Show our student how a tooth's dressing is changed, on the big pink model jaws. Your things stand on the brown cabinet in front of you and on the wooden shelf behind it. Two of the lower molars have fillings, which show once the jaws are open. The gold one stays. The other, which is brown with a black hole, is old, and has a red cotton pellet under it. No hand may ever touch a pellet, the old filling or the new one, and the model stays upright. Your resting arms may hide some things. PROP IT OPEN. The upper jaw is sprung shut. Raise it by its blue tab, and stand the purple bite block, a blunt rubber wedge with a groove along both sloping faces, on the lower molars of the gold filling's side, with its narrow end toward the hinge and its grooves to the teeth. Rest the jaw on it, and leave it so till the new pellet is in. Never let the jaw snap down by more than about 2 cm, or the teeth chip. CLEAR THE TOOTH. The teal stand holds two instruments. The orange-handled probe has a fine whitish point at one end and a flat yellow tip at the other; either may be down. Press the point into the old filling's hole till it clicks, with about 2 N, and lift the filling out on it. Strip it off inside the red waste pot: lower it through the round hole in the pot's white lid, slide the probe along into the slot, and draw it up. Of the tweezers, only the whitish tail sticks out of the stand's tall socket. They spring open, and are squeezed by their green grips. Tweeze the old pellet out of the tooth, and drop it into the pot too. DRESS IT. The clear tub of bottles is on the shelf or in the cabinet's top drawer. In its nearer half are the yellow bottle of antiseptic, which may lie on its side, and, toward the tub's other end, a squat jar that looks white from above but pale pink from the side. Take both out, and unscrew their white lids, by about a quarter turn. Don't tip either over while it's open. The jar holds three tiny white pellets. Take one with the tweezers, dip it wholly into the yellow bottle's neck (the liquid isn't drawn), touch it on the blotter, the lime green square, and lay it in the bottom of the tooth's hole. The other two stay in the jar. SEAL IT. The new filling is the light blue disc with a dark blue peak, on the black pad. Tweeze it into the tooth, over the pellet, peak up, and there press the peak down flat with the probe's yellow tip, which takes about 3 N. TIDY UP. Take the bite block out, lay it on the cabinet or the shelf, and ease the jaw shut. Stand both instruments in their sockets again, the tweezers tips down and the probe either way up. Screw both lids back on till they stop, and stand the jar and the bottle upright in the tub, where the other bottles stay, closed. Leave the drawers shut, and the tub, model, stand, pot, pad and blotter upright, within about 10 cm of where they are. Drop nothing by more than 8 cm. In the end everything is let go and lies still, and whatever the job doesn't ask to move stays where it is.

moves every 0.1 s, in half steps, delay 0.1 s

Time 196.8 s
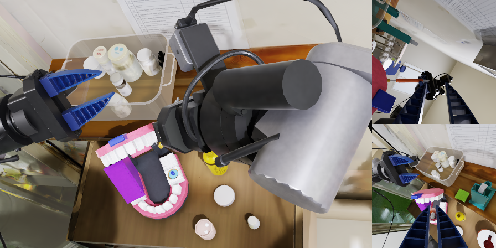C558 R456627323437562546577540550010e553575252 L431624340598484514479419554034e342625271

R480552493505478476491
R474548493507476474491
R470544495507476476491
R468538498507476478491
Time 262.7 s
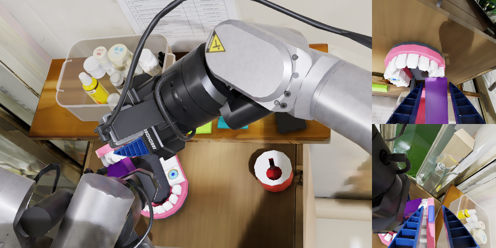C558 R428641325414552496467451581032e531594276 L423673317481585548408501462048e384578293

R500500500500500500468 L500500500498500500460
R500500500500500500468 L500500500498500500460
R500500500500500500483 L500498500500500500465
R500500500500500500491 L500498500500500500465
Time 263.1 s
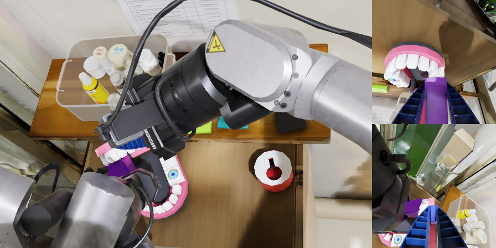C558 R428641325414552496467451581010e531594276 L423673317481586548407500462036e384578293

R500500500500500500491 L500500500500500500465
R500500500500500500491
R496498508494500496491
R493496518486500493491
R491496520484500493491
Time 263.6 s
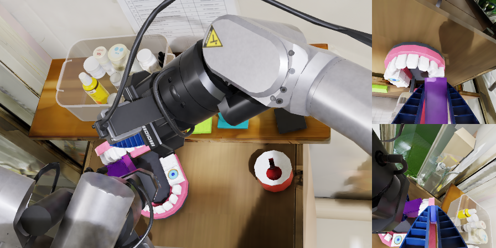C558 R428641326415553495466454582010e529594277 L423673317481586548407500462036e384578293

R493498516488500495491
R495498514490500495491
R495498514490500495491
R495498514490500497491
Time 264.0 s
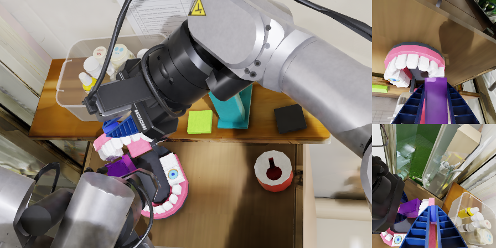C558 R426640329417555489465464586010e520594280 L423673317481586548407500462036e384578293

R495498514490500497491
R497500510492500496491
R498500506
hold
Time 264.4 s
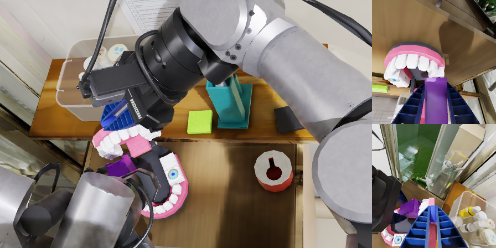C558 R426640331418556486464470588010e512594282 L423673317481586548407500462036e384578293

hold
hold
L502492496
L503486490
L511478477
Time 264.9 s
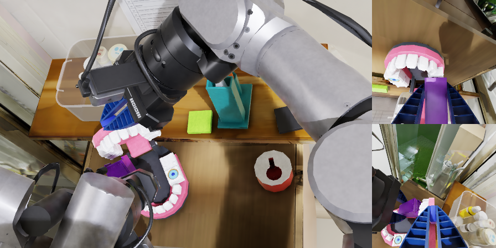C558 R426640331419556486464470588010e512594282 L423672316480586547407500462036e384577293

L514476469
L517472473
L513468479
L538472494502512498490
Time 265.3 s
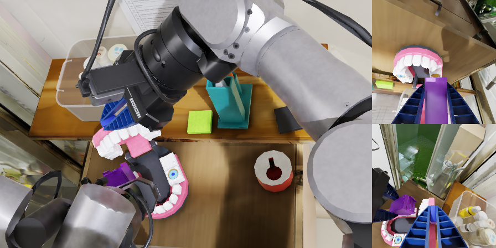C558 R426640331419556486464470588010e511594282 L425667311480586547408500462036e386574292

L562478507502524498490
L565482509500526498490
L564490505502530500490
L572500502502534500490
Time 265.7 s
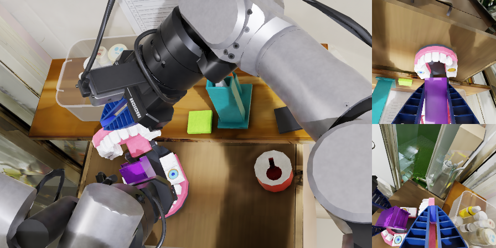C558 R426640331419556486464470588010e511594282 L435663311488586550403500477036e390572291

L572508498500538498490
L568512497500538498490
L562522493500536500490
L560528491502536500490
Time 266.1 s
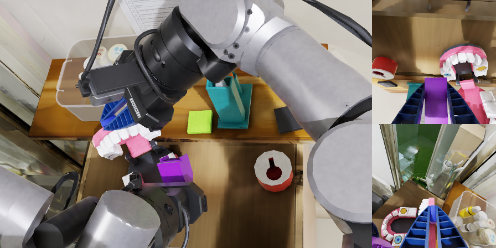C558 R426640331419556486464470588010e511594282 L450665311503585552400501505036e394574292

L550538490500536500490
L540542490500532500490e505540516
L524534493500522500490e501538514
L516530491498514500490
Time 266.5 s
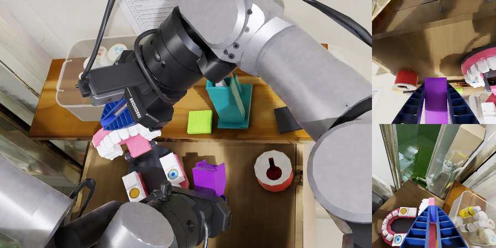C558 R426640331419556486464470588010e511594282 L460672310516585550404501529036e397579294

L512528493500510500490
L508528496500506502490
L506524496500506502490
L506518498e498522506
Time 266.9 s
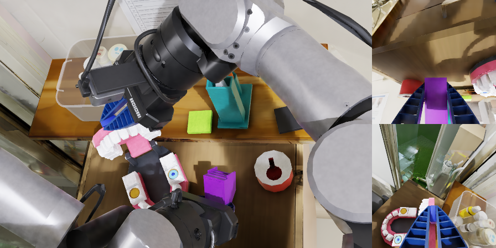C558 R426640331419556486464470588010e511594282 L463677309519585549406501535036e398583295

L504516498500504500490e496522506
L506508498
L502508498
L500514500
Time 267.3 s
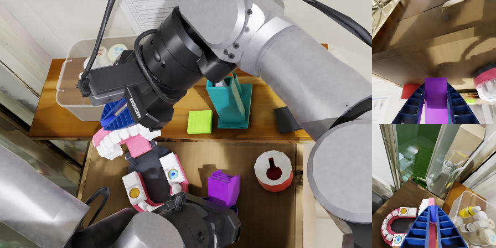C558 R426640331419556486464470588010e511594282 L463679309521585549407501537036e398587296

L500516500
L500510500
L500504498
hold
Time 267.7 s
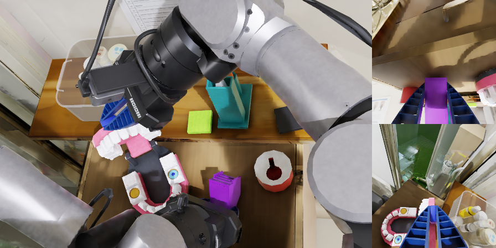C558 R426640331419556486464470588010e511594282 L463681309521585549407501537036e399588296

hold
L500502500498500500516
L500502500498500500516
L500500502500500500513
hold
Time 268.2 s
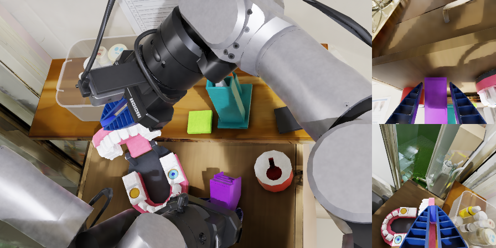C558 R426640331419556486464470588010e511594282 L463681308521585548407501537050e398588296

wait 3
L493474484
L487450471
L490434466
L497460480
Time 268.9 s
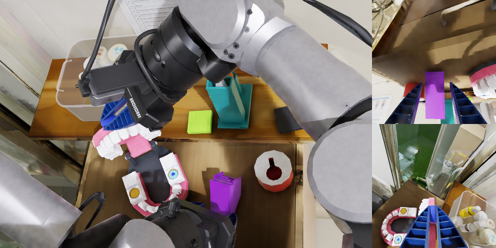C558 R426640331419556486464470588010e511594282 L461676304520585548407501537050e396584295

L486462491500506502500
L463452490496512508500
L459438490498514508500
L476458493500508504500
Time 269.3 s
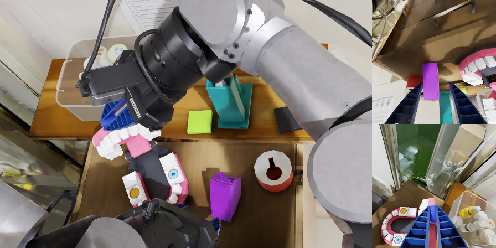C558 R426640331419556486464470588010e512594282 L456667301519587546410497543050e390576293

R503502490510500503491 L476460493498508504500
R509504478518500507491 L463452490496512508500e439486483
R513506471520500509491 L460440492496512508500e429488479
R507504482512500505491 L476462491496508504500
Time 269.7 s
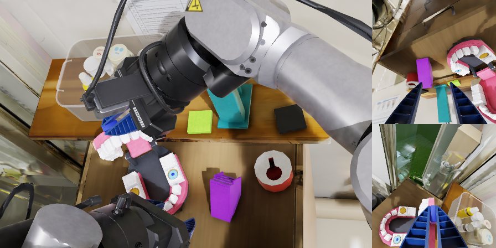C558 R426640329417555491465462585010e521593280 L448657300517589542414493550050e379571289

R507506480514500505491 L472464497498512506500
R511508473520500509491 L454458498495518512500
R513510471520500509491 L454454502495516510500e437500473
R512514469525500511491 L450464508495520512500e441510477
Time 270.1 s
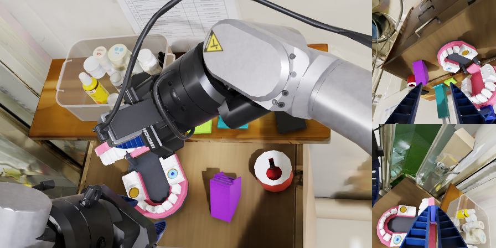C558 R428641324414551498467449580010e532594275 L440649299515592537421488560050e368568284

R514518463531500512491 L442476511493526518500
R516522461531500514491 L443484521491526520500
R516524461531500514491 L447492527491526520500
R514526463529500515491 L456490538491526520500
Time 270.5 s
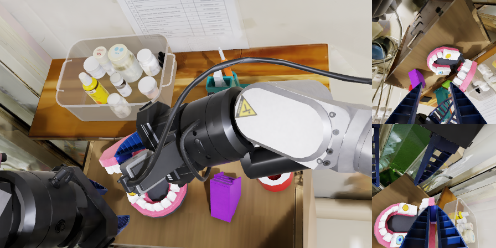C558 R431645318410543508472429565010e544600268 L429645302508595530437482575050e358570280

R514526463529500513491 L462486546491526520500
R513524471525502513491 L485478555493522516500
R511522477521502511491e524562459 L505472558493516512500
R507520482516502509491 L513470557495514510500
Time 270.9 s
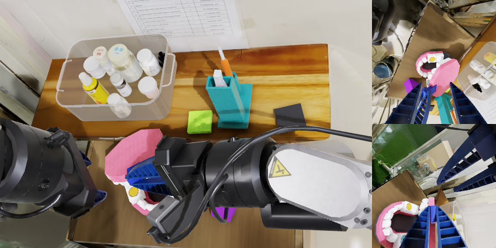C558 R433650312407533516478415548010e552610259 L423641312500597523455479587050e358571280

R505512490508502508491 L508478536498508506500
R507520488516502509491 L505492512e514482497
R509528482527500511491 Le508480492
R505520488514502509491
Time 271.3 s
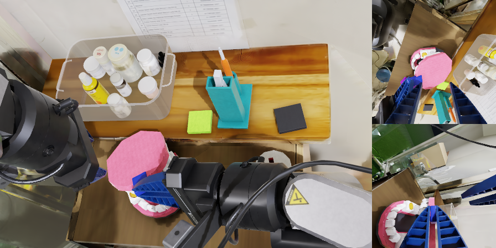C558 R435654308405525519483408534010e554621252 L424638318497598522460479589050e363570282

R506516492510502509491
R506518492516502509491
R506518494512502509491
R504512496508502508491
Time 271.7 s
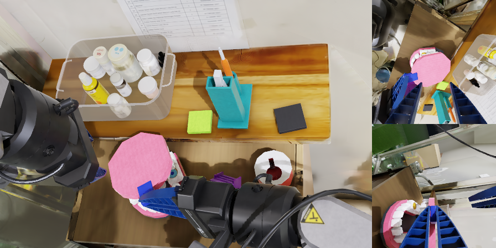C558 R436658306404517522488403523010e553633243 L424638318497598522460479589050e364568282

R504510498506502506491
R504510498508502506491
R504508498506502504491
R504508500506502504491
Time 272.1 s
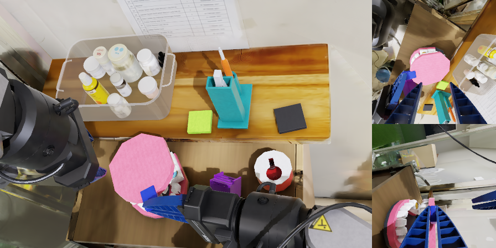C558 R436660305403512523491402516010e551640238 L424638318497598522460479589050e364568282

R504510498508500506491
R504508500504502506491
hold
Le504492496
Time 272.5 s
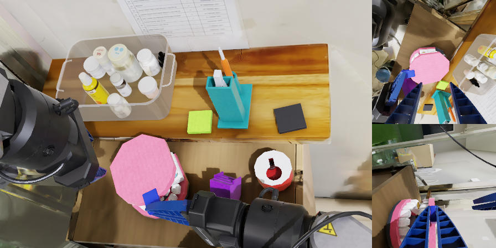C558 R436662304403509524494401512010e549645234 L424638318497598522460479589050e364568282

Le504492496
hold
hold
R502500502500500500540
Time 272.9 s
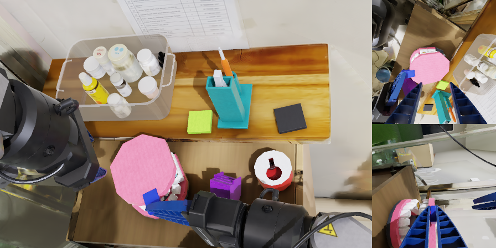C558 R436662304403509524494401512010e549645234 L424638318497598522461479589050e364568281

R502500502500500500540
R500496502502500500540
R500496500502500500526
R500498500500500500512
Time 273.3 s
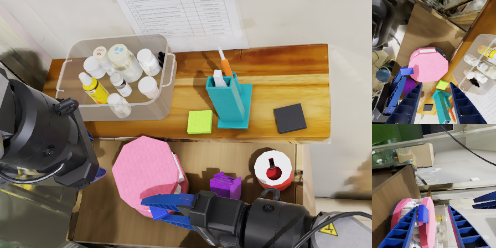C558 R437662304403509524494401512057e549645234 L424638318497597522460479589050e364567281

hold
hold
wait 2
R514498495
R526496493
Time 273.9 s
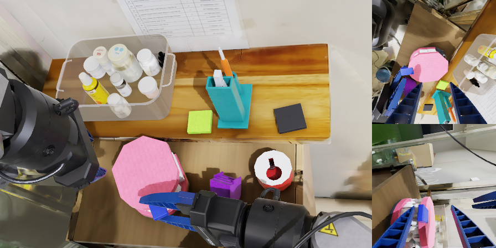C558 R437662304403509524494401512064e549645234 L424638318497598522460479589050e364567281

R530500495
R526500495
R520500495
R516500495
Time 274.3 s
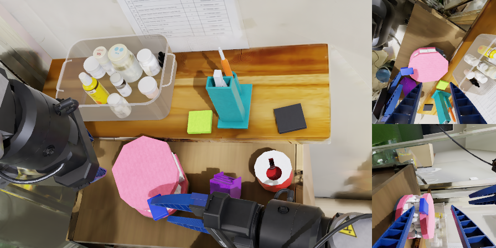C558 R442661303403509524494401512064e551643231 L424638318497598522460479589050e364567281

R516500495
R516500497
R514498497
R512500497
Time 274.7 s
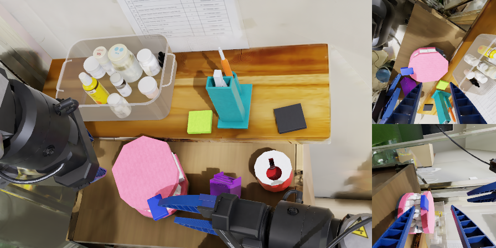C558 R445661302403509524494401512064e553643229 L424638318497598522460479589050e364567281

R506500498
hold
hold
hold
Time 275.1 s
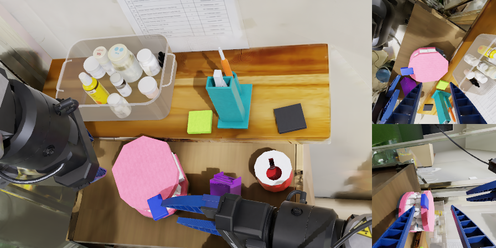C558 R446661302403509524494401512064e553642228 L424638318497598522460479589050e364567281

hold
hold
hold
hold
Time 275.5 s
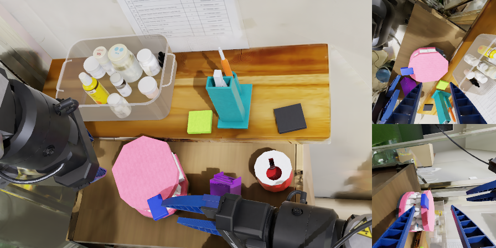C558 R446661302403509524494401512064e553642228 L424638318497598522460479589050e364567281

hold
hold
hold
hold
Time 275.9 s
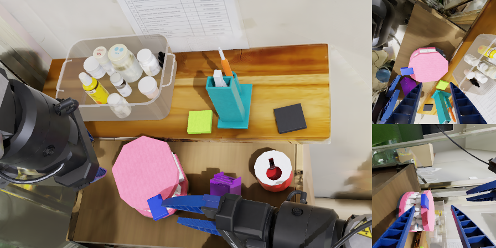C558 R446661302403509524494401512064e553642228 L424638318497598522460479589050e364567281

hold
hold
hold
hold
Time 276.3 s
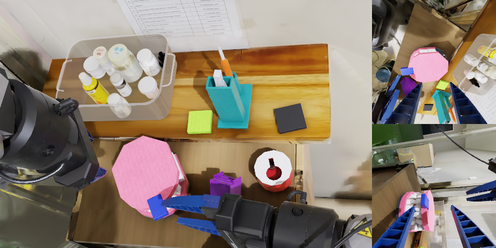C558 R446661302403509524494401512064e553642228 L424638318497598522460479589050e364567281

done
